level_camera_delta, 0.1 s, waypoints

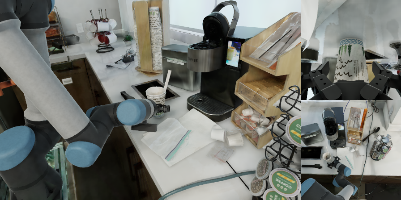R -16 423 701, 23 47 85, -97 0 26, 85. Camera 488, -4 48 87, 100 8 0

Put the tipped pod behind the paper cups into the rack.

R497500497500499501501
